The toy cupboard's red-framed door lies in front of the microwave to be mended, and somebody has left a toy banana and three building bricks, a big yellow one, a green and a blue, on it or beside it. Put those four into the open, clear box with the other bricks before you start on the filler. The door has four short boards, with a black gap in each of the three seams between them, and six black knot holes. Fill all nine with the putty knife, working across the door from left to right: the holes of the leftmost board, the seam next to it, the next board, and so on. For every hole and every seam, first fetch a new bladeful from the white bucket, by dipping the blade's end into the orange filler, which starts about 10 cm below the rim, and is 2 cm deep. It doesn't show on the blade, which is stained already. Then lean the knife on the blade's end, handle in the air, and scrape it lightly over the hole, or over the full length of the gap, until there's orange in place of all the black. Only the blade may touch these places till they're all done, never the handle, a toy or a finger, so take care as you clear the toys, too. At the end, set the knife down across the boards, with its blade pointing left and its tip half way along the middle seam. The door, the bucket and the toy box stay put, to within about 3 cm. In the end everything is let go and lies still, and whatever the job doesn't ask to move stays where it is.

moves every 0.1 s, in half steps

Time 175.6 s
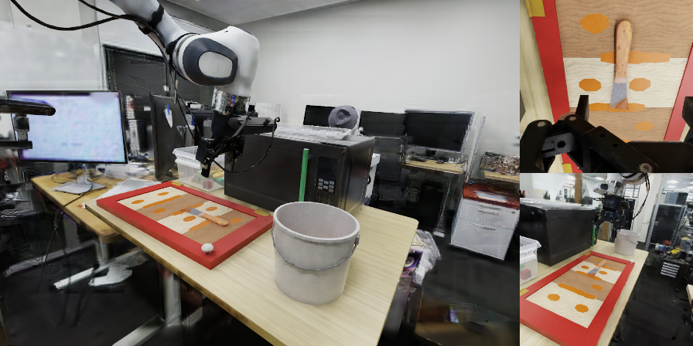C516 R471549411481597513442499418087e399437330

hold
hold
hold
hold
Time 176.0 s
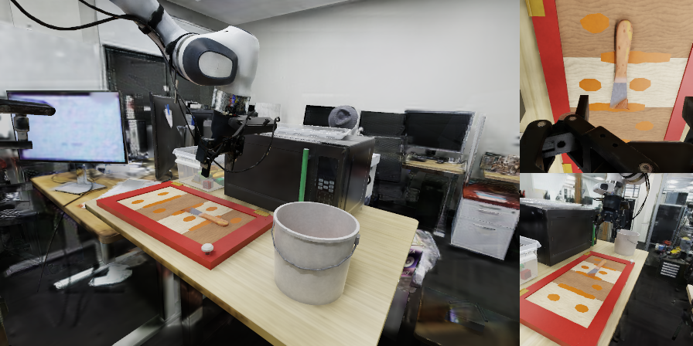C516 R471549411481597513442500418087e399437330

hold
hold
hold
hold
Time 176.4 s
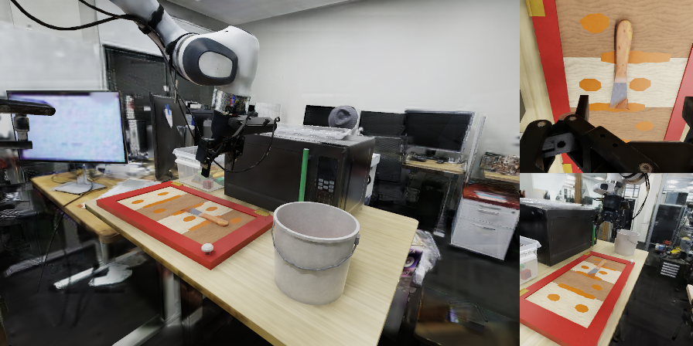C516 R471549411481597513442500418087e399437330

hold
hold
hold
hold
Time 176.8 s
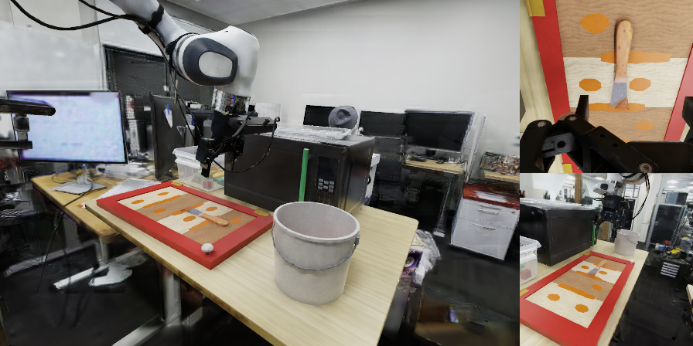C516 R471549411481597513442500418087e399437330

done
